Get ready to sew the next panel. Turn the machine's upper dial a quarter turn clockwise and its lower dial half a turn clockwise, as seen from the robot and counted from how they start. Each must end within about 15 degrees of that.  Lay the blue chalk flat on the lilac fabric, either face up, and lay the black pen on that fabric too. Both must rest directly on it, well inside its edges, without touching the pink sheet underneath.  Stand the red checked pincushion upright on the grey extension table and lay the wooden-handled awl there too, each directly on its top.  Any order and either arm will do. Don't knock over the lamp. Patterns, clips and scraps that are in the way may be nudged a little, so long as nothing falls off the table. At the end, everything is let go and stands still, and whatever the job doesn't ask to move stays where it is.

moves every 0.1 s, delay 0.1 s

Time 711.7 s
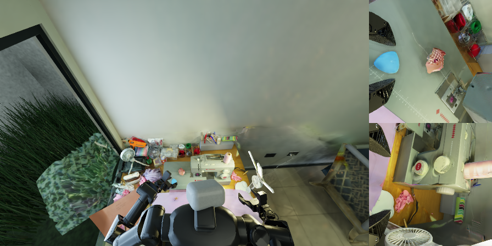C547 R605776335484559579597496523092e591734204 L473808367545573551574501433061e406750265

L499505499
L499505499
L499505499
L499506500
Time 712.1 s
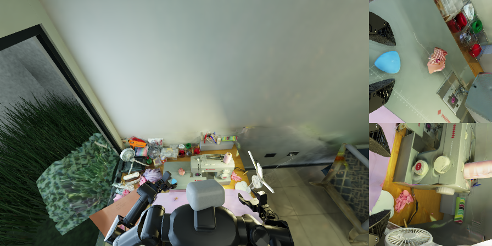C547 R605776335484559579597496523092e591734204 L472810367545573551574501433061e406750265

L500506499
L500505499
L500504500
L499505500
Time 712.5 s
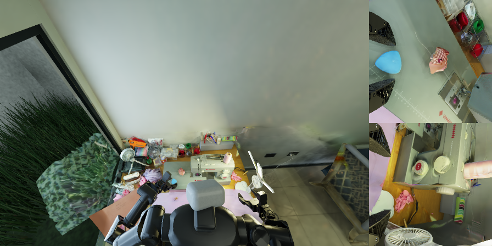C547 R605776335484559579597496523092e591734204 L472811367545574551574501433061e406750265

L500505500
L500505499
L499506499
L500500500
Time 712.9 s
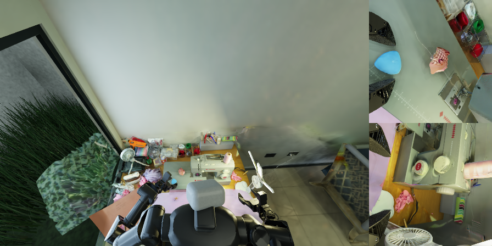C547 R605776335484559579597496523092e591734204 L473812367545573551574502433061e406750265

L500500500500500500500
hold
hold
L499501500500500500475
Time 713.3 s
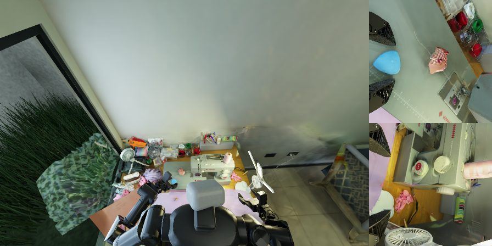C547 R605776335484559579597496523092e591734204 L473812367545573551574502433061e406750265

L499501500500500500475
L499501500500500500480
L498502499499500501492
L498502499499500501492
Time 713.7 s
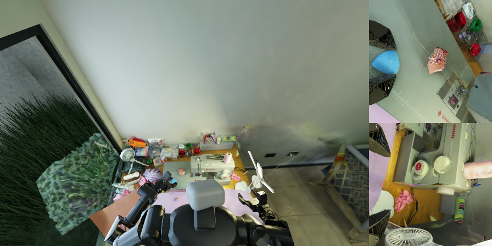C547 R605776335484559579597496523092e591734204 L473811368546572552574502432044e406750265

L499502499500500500492
L499496499
L499491498
L506476486500505500490
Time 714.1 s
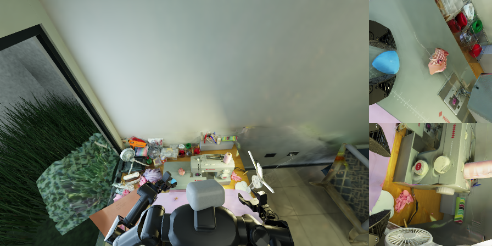C547 R605776335484559579597496523092e591734204 L472811367545573551574502433044e405749264

L513463475501510500490
L514458470501513500490
L513459469501513500490
L513460469501512500490
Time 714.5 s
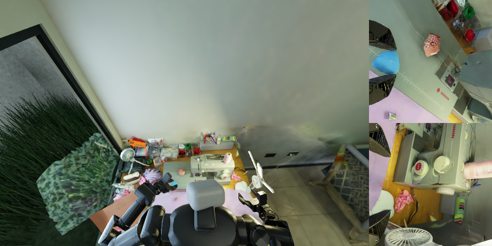C547 R605776335484559579597496523092e591734204 L476799357551573544564501424044e401743262

L514460469501512500490
L508474482501508500490
L503489496501503500490
L502498500
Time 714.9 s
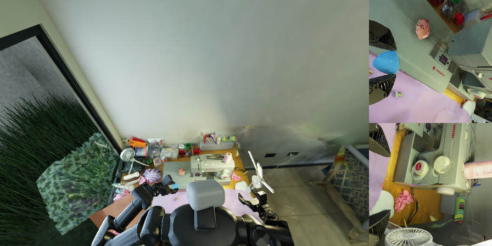C547 R605776335484559579597496523092e591734204 L479787348556574538554502416044e397737260

L503498500
L502498500
L502498500
L501498500
hold
